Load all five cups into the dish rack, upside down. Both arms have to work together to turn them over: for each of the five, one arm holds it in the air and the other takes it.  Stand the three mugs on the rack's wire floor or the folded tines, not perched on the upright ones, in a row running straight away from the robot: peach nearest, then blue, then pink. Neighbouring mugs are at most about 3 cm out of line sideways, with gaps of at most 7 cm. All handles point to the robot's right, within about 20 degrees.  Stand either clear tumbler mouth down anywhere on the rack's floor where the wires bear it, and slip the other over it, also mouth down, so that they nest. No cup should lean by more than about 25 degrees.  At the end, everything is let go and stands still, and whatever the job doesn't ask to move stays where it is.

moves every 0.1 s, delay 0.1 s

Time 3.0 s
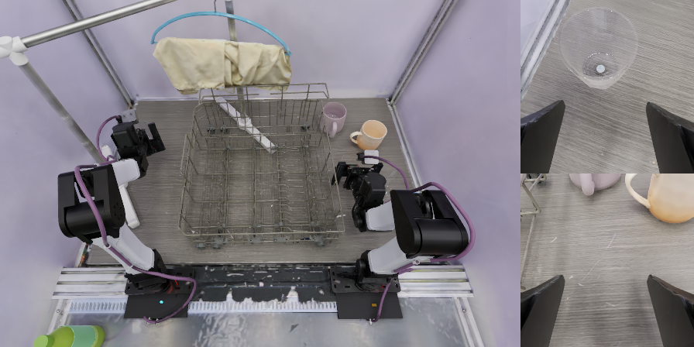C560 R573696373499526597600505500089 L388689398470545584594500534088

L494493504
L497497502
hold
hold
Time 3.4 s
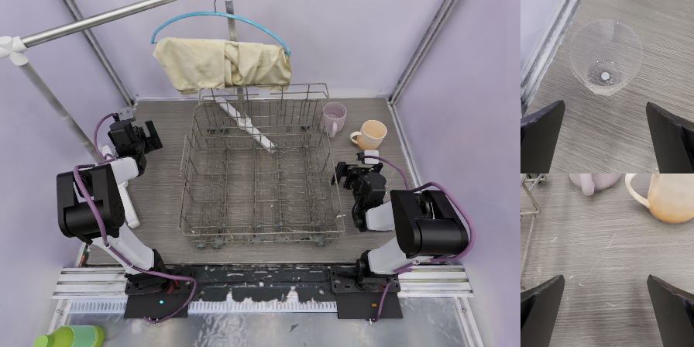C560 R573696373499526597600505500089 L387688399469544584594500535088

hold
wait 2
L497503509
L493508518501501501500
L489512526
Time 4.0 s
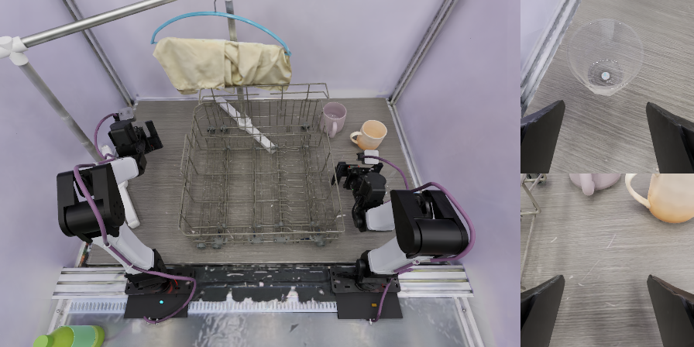C560 R573696373499526597600505500089 L386689401468544584594501535088

L488514528
L489510528502501500500
L490505529503501500500
L492501528503501500500
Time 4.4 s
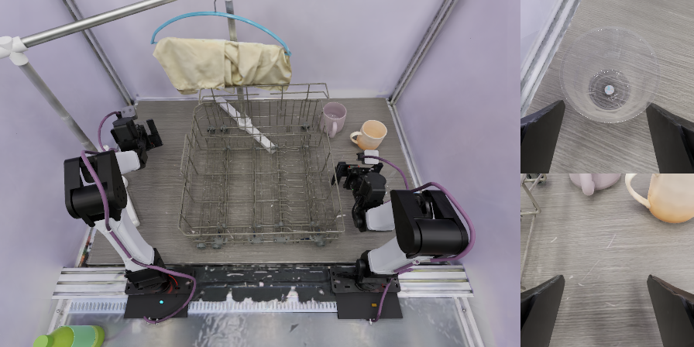C560 R573696373499526597600505500089 L382696409467546582593502536088

L494502525503501500500
L496503519
L497504515
L498501510
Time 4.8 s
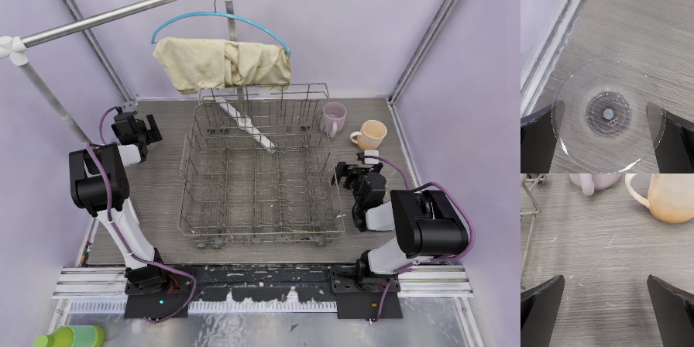C560 R573696373499526597600505500089 L380697414467545583593502536088

L499498507
L500496504
L501496503
L501496503
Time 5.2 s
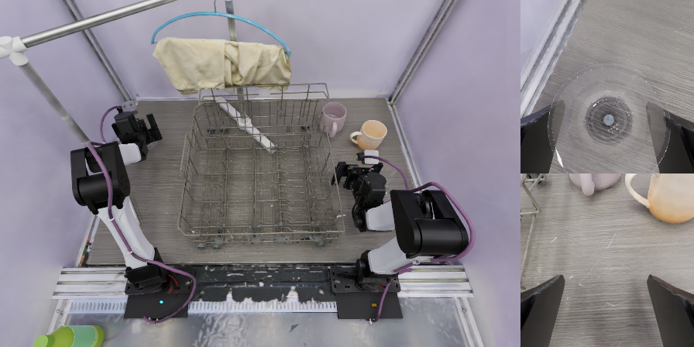C560 R573696373499526597600505500089 L379698416467545583593502536088

L501496503
R500504498498500500500 L501496503502502500460
R500508497496500500500 L501497503502501500460
R500504494493500500500 L501497502502501500460
R500499491491500500500 L500497502502500500460
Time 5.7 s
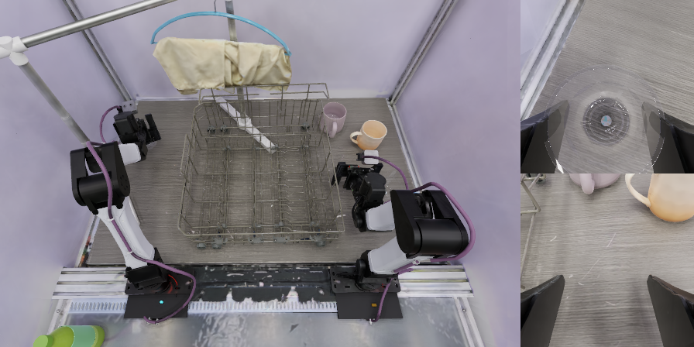C560 R573697373499528596600505500089 L380698416468545583594502535079

R498475494493499501500 L500499501501500500460
R496453500498498501500 L500501499499500500490
R498430513505495502500 L502491497498500498490
R500421520510493504500 L503480494497499497490
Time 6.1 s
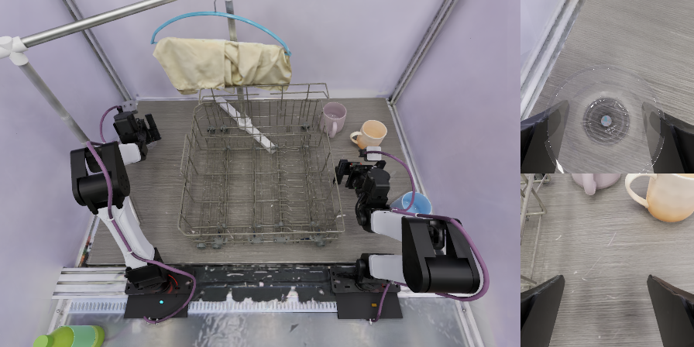C560 R572684373497527596600505501089 L380698416468545584594501535079

R493425525511488505500 L511465492499499491490
R486427527512485506500 L519450490501498484490
R463435526510479506500 L532434488506497476490
R446441524510476506500 L543424488509497469490
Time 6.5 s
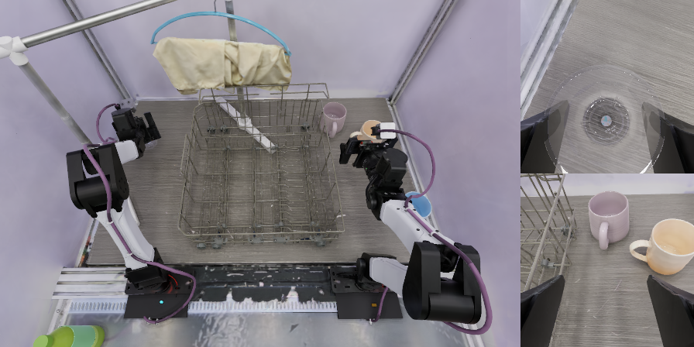C560 R570662381486513598599508513089 L383691414472550582593493536079

R431454519507473506500 L551424483509498465490
R420462514505471505500 L557431479508500463490
R418464510504472505500 L560437475506501462490
R419463508505473505500 L561439473505502461490
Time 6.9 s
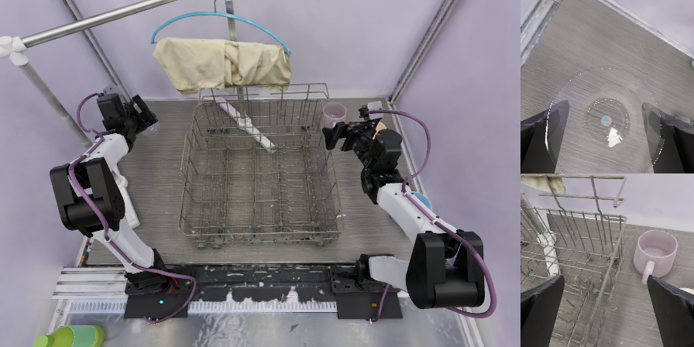C560 R549651387460507591591511539089 L394669411485546587586462535079

R419464504505474505500 L558440472504503461490
R419467501505474505500 L554439473504504461490
R419467498505475505500 L550439476504505461490
R419466496506475505500 L548439479504506461490
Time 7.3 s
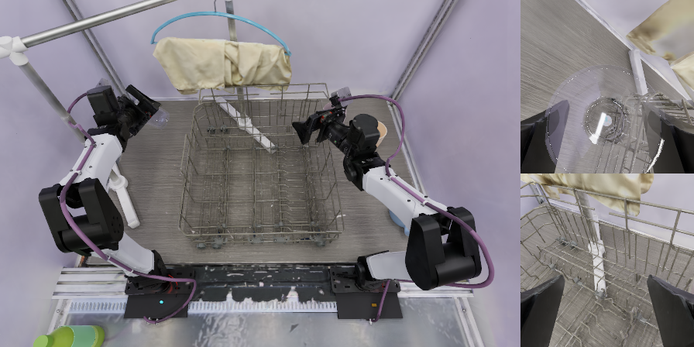C560 R523645387437503577577513562089 L407653405502543590569434530079

R419464493507476506500 L546443482503507461490
R420464491507476506500 L545446483502508461490
R421465489507477507500 L542453480499509461490
R423466487507477507500 L541457477497509462490
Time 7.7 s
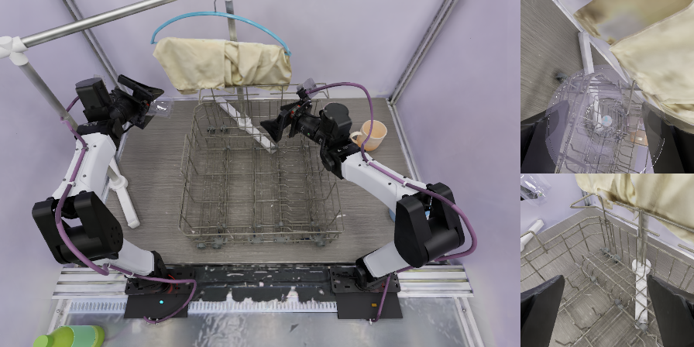C560 R498639385420499559559514580089 L417640402520536591544414525079

R428468485507479507500 L539462472495510463490
R432470484507480507500 L536465468494510463490
R439471483507483507500 L532470466492511465490
R444473484506484507500 L528479464490511466490
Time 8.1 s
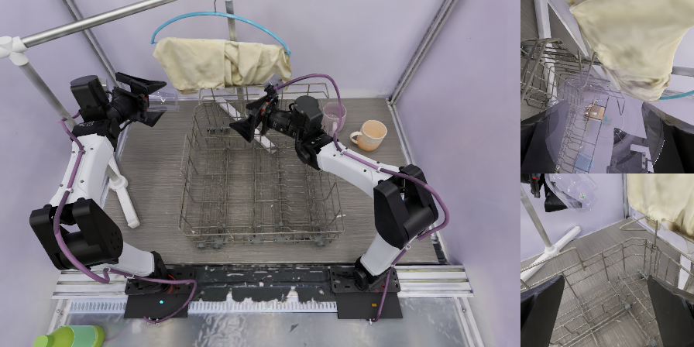C560 R476635381409493541540513591089 L426630397537530588517405525079

R451475484506486506500 L524490467488511469490
R456476485506487506500 L523497469486512471490
R462478487505489506500 L522499473487512474490
R467479488505491505500 L522498475488511477490
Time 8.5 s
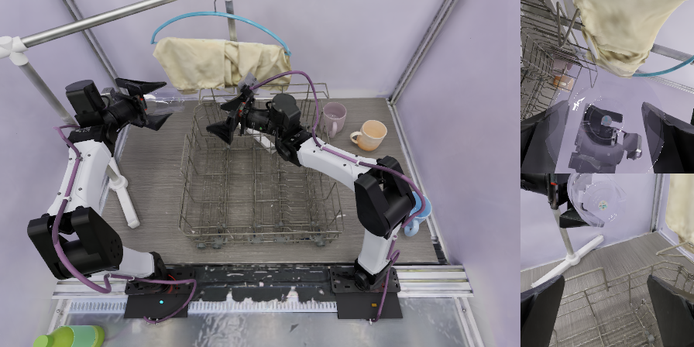C560 R461633377405489528527511596089 L431628390552527581495406534079

R478482492504494505500 L521498477489511480490
R488483495503497504500 L520498478490510482490
R496485498502498503500 L519498480492509485490
R498484500502499503500 L519502482492508488490
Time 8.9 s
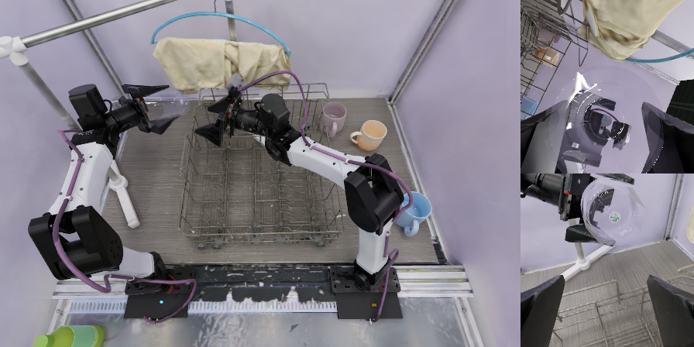C560 R456632375404487524522510597089 L435629387562524575483411543079

R498484500502499503500 L516501485494506491490
R498485500502500503500 L513500487496505494490
R499488500502500503500 L511500488497504496490
R499494500 L510500489497504497490
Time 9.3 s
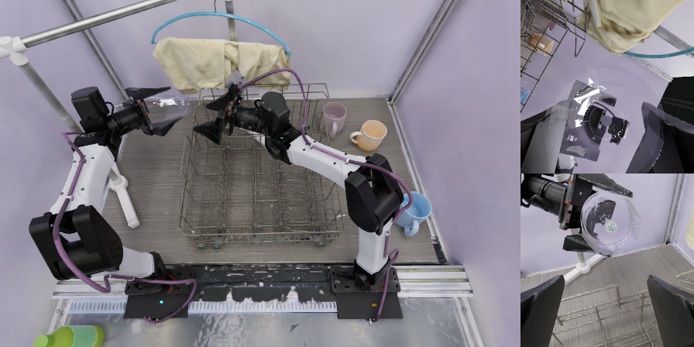C560 R456629375404485523522509597089 L436629386564523573479413546079

R499497500 L509501489497503497490
L509501489497503497490
L508501490497503498490
L505501493498502498490
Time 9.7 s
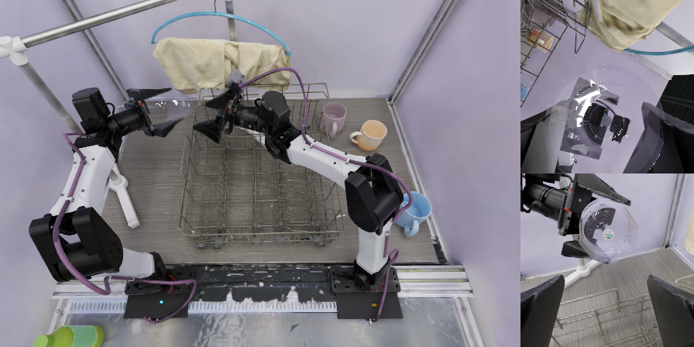C560 R456628375404484523522509597089 L438628384566522571479414547079

L502502497
L500504499
L500503500
hold
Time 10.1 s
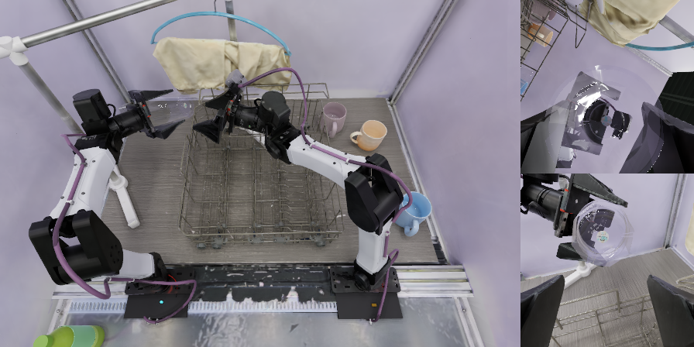C560 R456628375404484523521509597089 L439628383567522570478415548079

hold
R493497502499501498500
R485494503499501497500
R477493505499501498500
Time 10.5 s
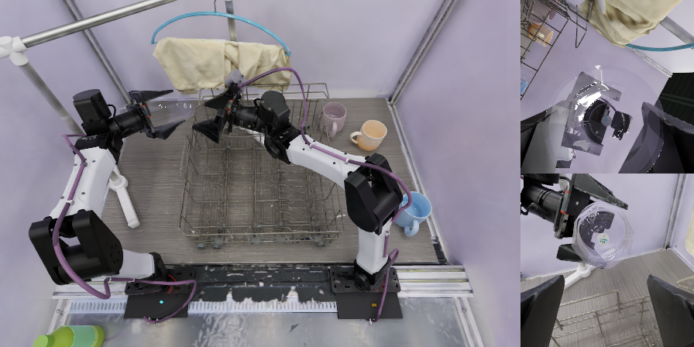C560 R455627375404483522521509597089 L439629383567523570478415548079

R473498506498501497500
R474506508498502496500
R476509510497502495500
R481508509498502496500
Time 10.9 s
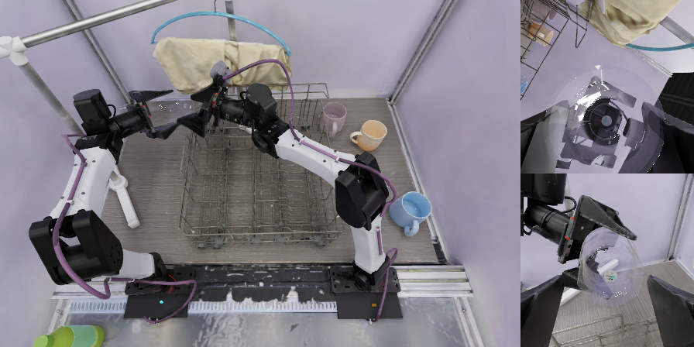C560 R445622375404482521520509598089 L439629383567523570478415548079

R485504508499502497500
R492504506500502497500
R496506504500502497500
R500507503500502497500
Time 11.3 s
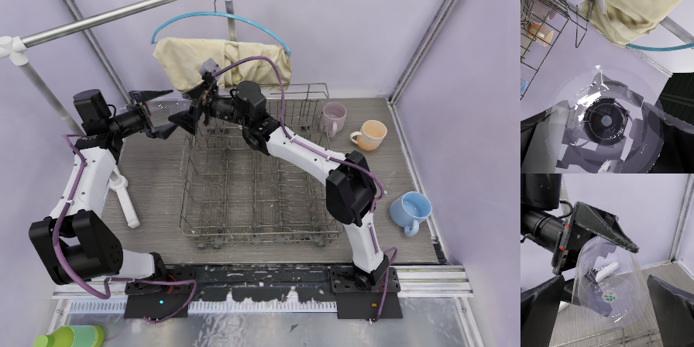C560 R441622377404482521520509598089 L439629383567523570478415548079

R501507503500502497500
R501507503500501497500
R501507503500501497500
R501506502499501498460
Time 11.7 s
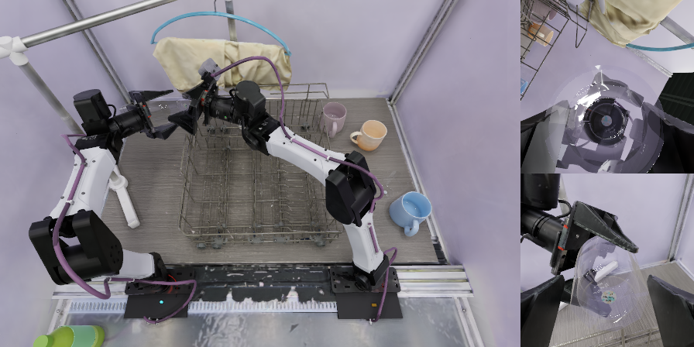C560 R441622377404483522521509597089 L439629383567523570478415548079

R501504502500501498460
R501503502500501499460
R500502501500500499460
R500502501500500499460
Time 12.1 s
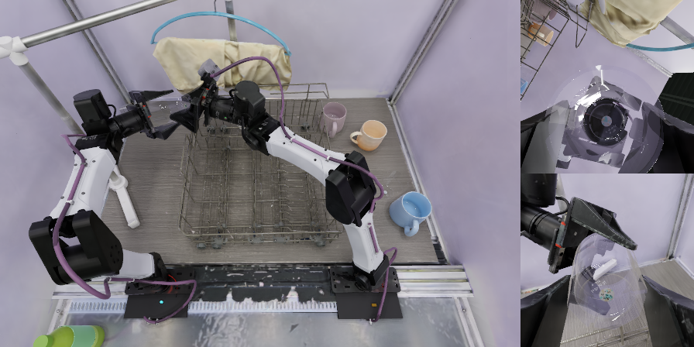C560 R441623377404484522521509597071 L439629383567523570478415548079

R500502501500500499460
R501502501
R500502501
hold
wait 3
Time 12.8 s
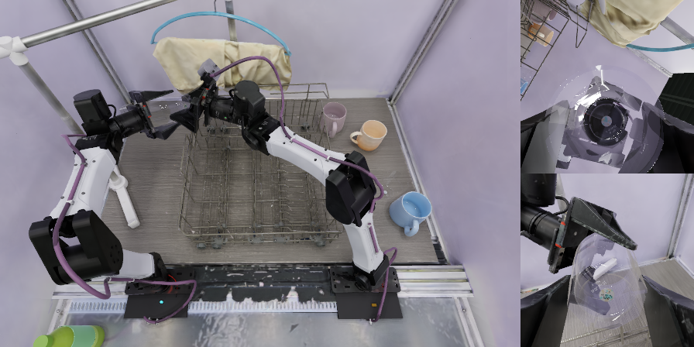C560 R441623377404484523521509597071 L439629383567523570478415548079

hold
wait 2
L499500500500500500514
L499500500500500500510
L500500499500500500510
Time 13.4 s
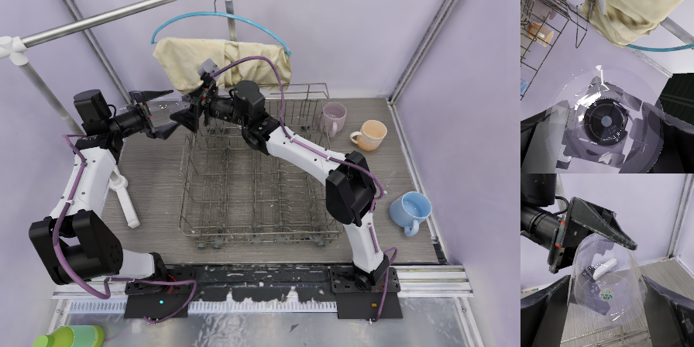C560 R441624377404486523522508597071 L439629383567523570478415548087

R500497499
R501495498 L497499492500502500500
R501495498 L492498486
R501495498 L488497478499504500500
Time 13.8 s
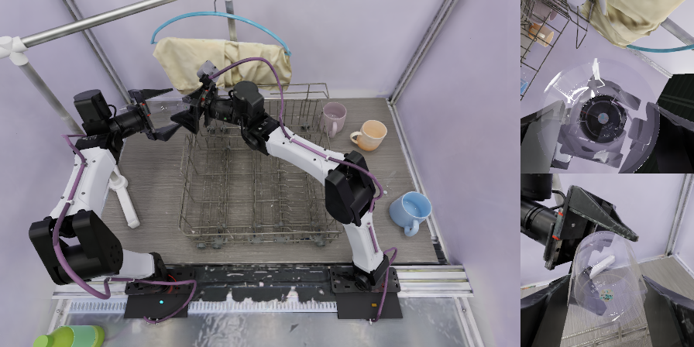C560 R441625378404486523522508597071 L439629382567523570478415549088

R501495498 L482496472499504500500
R501495498 L478496466498504499500
R501495498 L476495463498505499500
R501495498 L476491461498504498500
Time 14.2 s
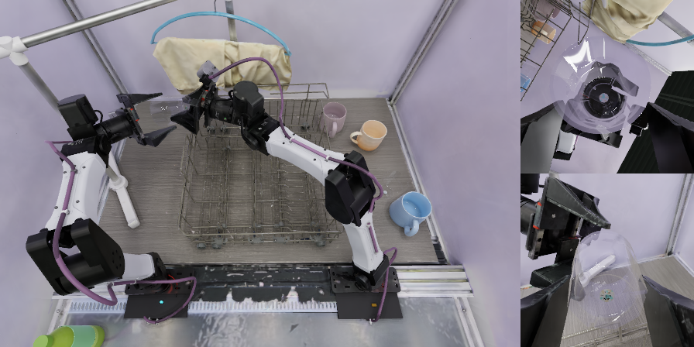C560 R441625378404486523522508597071 L432627376567524571478415549088

R501495498 L476487461499503498500
R501495499 L495478464500504498500
R501495499 L513471467501505499500
R501499499500500500490 L529466472502508500500
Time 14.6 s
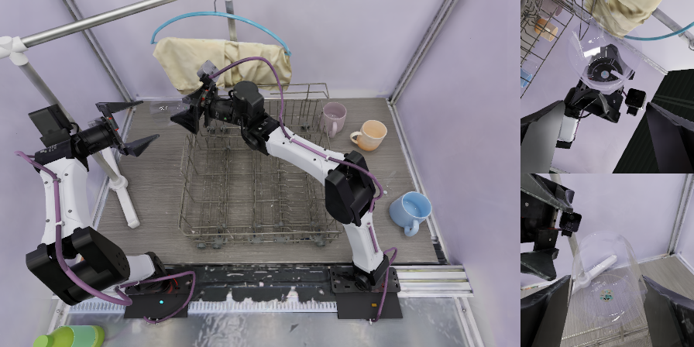C560 R441625377404486522521509597071 L425623366565524572477416549088

R500503499499500499490 L534464477503508502500
R511504496497502492490 L530463487503507503500
R522505492495503486490 L523465495503504504500
R536502480493504479490 L514466503503500505500
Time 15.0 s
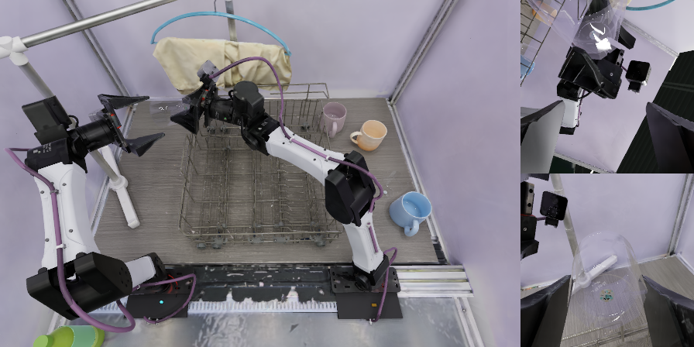C560 R441628377403490523522511597071 L435611360570522568486411544088

R549491469494504475490 L508468507503498505500
R553485457497504472490 L504471511502497505500
R552489450498503469490 L502474513501496504500
R541509446498501466490 L502477512501497504500
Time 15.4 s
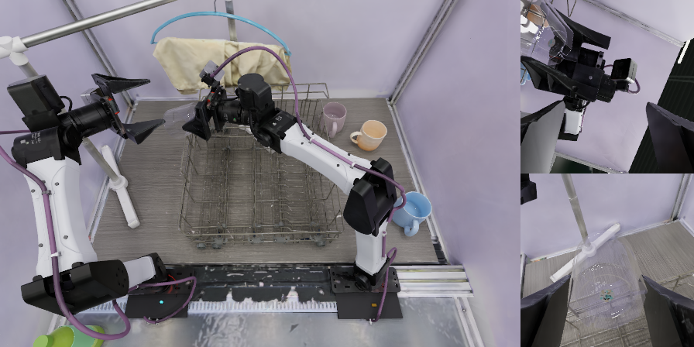C560 R452624369404510525526512596071 L438600361569521570491408537088

R530527445497499463490 L503477511502497503500
R521539444498496463490 L501486508
R521542446499495463490 L499495507
R521539453500494466490 L497502506497499500500
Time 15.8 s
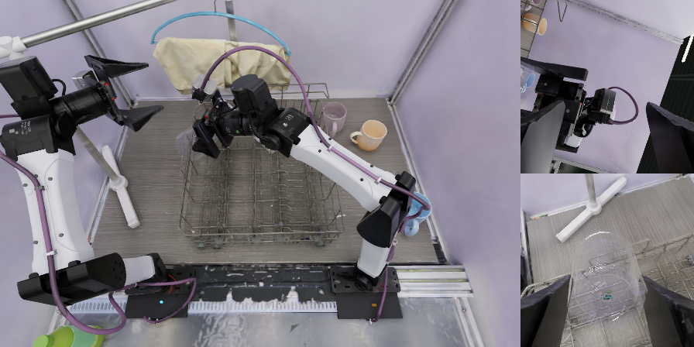C560 R458631351412542521526506596071 L440593363567520572495405532088

R520534459501494468490 L498503506497499499500
R516535468501493471490 L498503506497500499500
R512542473500493472490 L498502505
R510547480499493473490 L498502505
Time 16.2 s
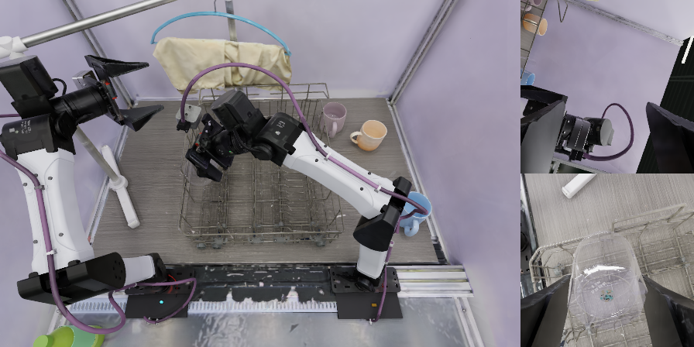C560 R460637339423561516520500598071 L440593363566521572494406533088

R509546484499493474490 L499501502
R507538489499493478490
R506532491499494481490 L501499499
R504527493499494484490 L500498499
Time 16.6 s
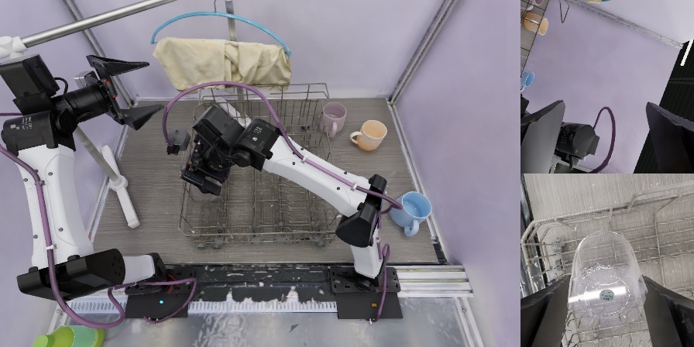C560 R459650336435576510515499599071 L439594364567522571494407535088

R502523495500495487490
R503515495500495490490
R506510496500496492490
R508504496500497494490
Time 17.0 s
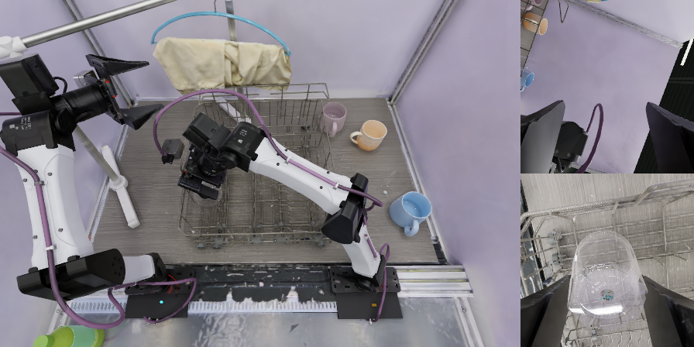C560 R458655335441580508512499599071 L439594364567522571494406535088

R508501496501498496490
R507501496501498496490
R507501496501498496490
R507501496500498496490
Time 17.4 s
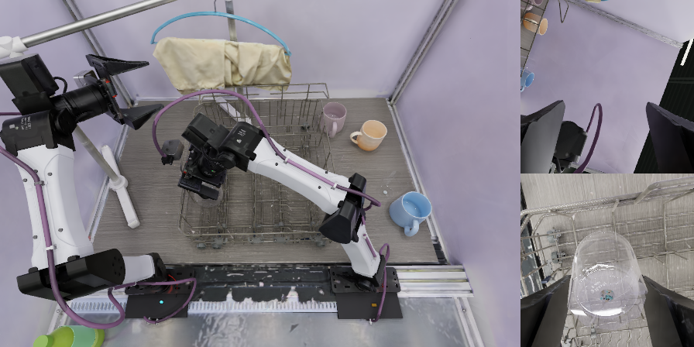C560 R459655335443581508512498599071 L439594364567522571494406535088

R505500497500498497490
R502499499
hold
R499504500
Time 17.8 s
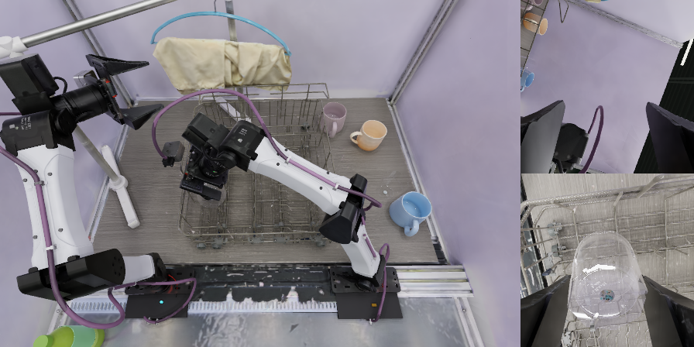C560 R460654334444582507510498599071 L439594364567522571494406535088

R499505500
R499503500
hold
hold
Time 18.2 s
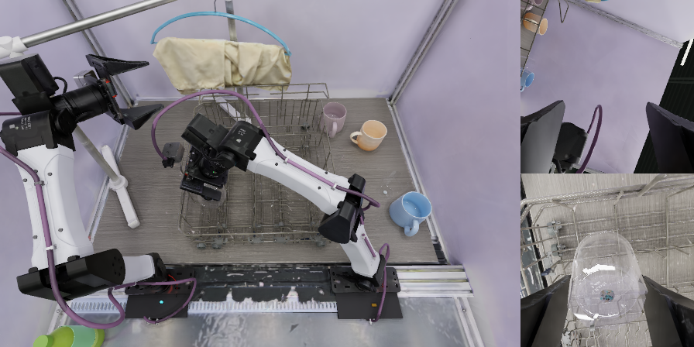C560 R460655334445583507510498600071 L439593364567522571494406535088

hold
R491501499501501502490
R483501498503501504490
R479503497503501504490
R478504497502501504490
R485510500500502501490
R490513503499502499490
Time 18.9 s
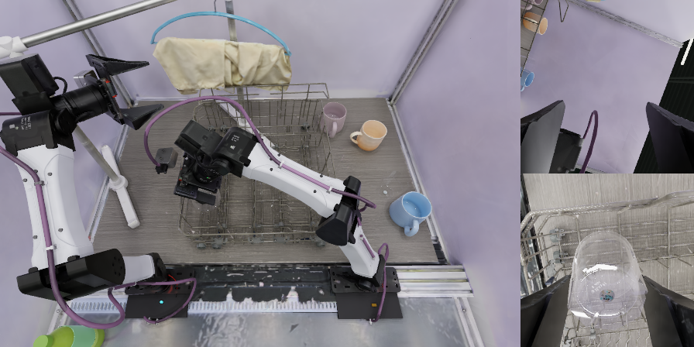C560 R455658332444583507507496600071 L439593364567522571494406534088

R492518506498503498490
R491522506498502497490
R490528506498502497490
R489533507498502497490
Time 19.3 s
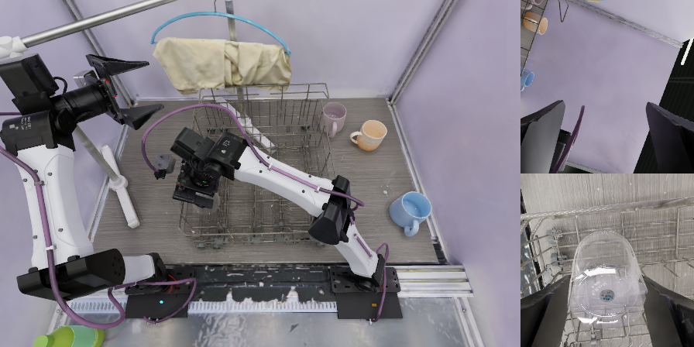C560 R453665333448585506507498600071 L439593364567522571494406534088

R491535507498502497490
R493543507498503496490
R496544506498503497490
R498536505
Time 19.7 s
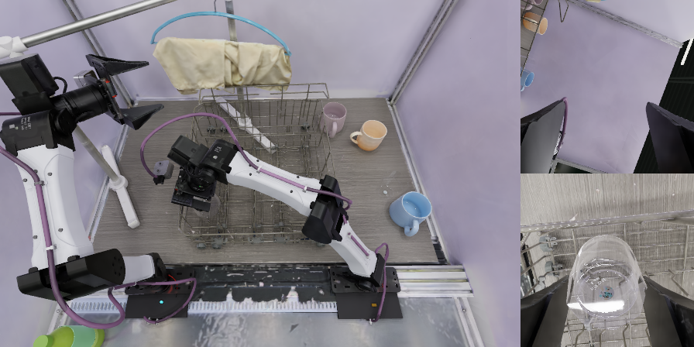C560 R452676333452588504507499600071 L439593364567522571494406534088

R497526505
R498518505500502502490
R502511503
R503506503500502501490
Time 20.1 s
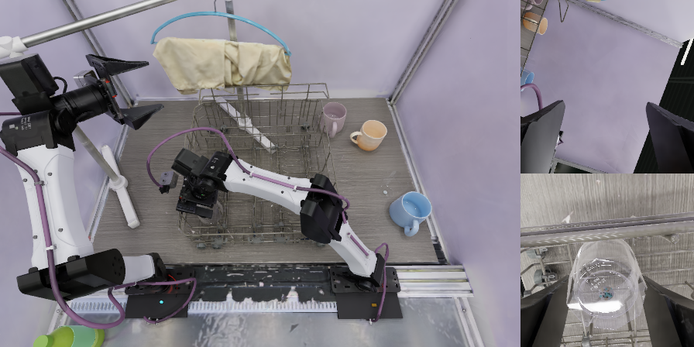C560 R451685333453588503507500600071 L439593364567522571494406534088

R503505502
R503505502
R503505503
R503504503
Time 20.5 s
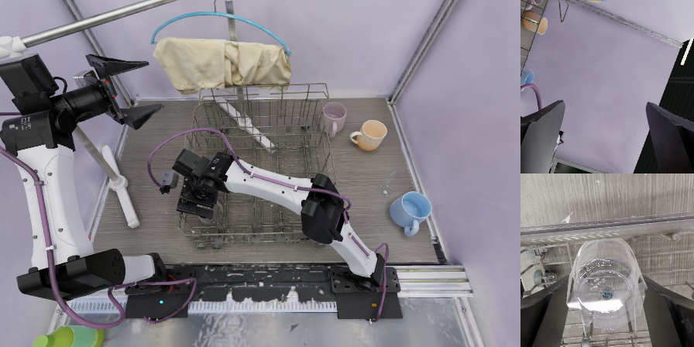C560 R451685333453588504507500600071 L439593364567522571494406534088

R503505503
R503504503
R503505502
R503504502
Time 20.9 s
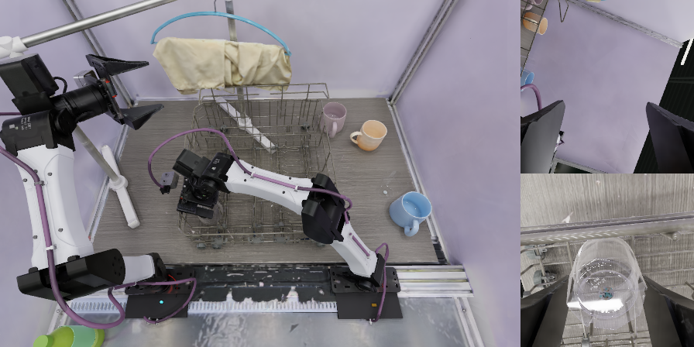C560 R451685333452588504507500600071 L439593364567522571494406534088

R502504501
R502504502500502500519
R503504501500502500519
R504505501499502499518
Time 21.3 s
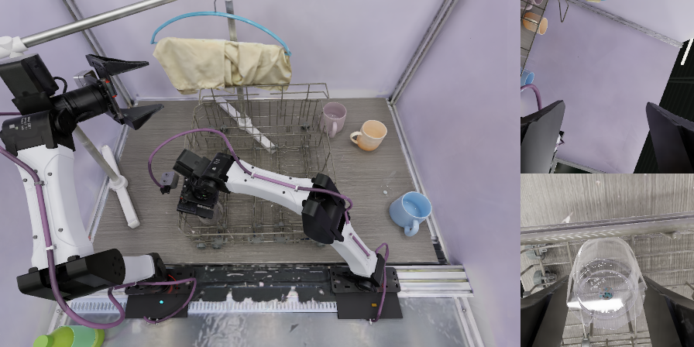C560 R452686333452588504507499600086 L439593364567522571494406534088

R505500500
R512483499499501499500
R520471497499501498500
R533454500499505499500
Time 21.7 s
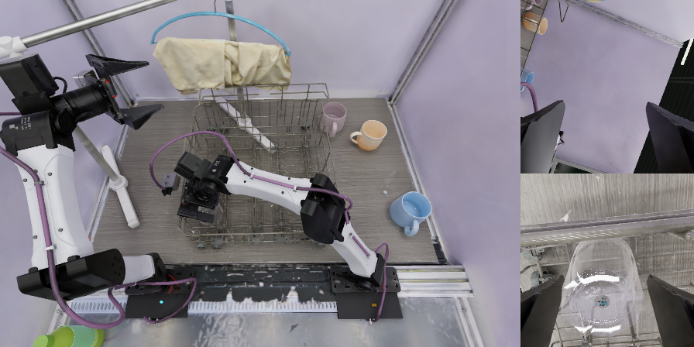C560 R453688332454589503508500600088 L439593364567522571494406534088

R543436505499508502500
R556428520500514505500
R567433532500520505500
R575451540499522503500
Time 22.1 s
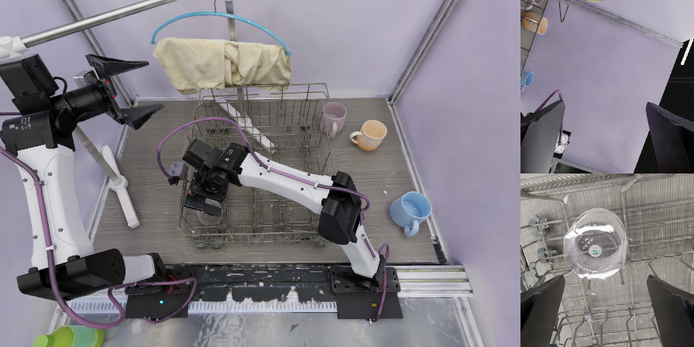C560 R464670337451586509517499599088 L439593364567522571494406534088

R577468542498523501500
R576479542498522499500
R575482541498521499500
R574481541499521501500
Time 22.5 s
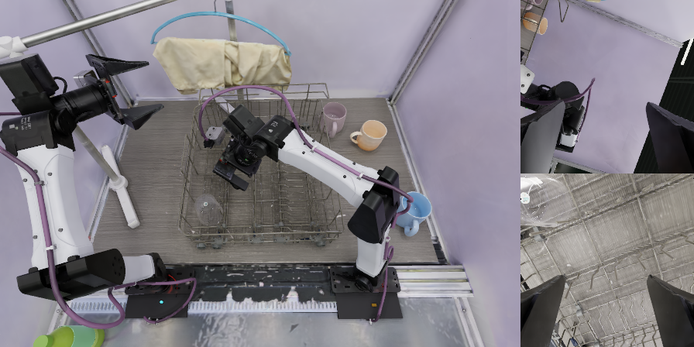C560 R483663351452586519537500593088 L439593364567522571494406534088

R575481540499521501500
R575483538500520502494
R574483537501519502494
R574487534501519503491
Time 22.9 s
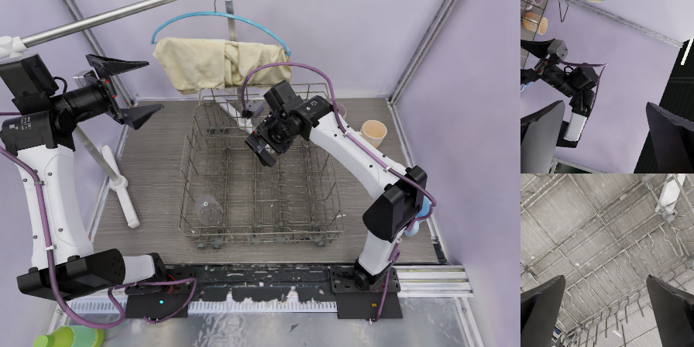C560 R509659369459585533562499579083 L439593364567522571494406534088

R573487534502518503495
R573488533503518503492
R572487534504517504495
R572488534506517504492
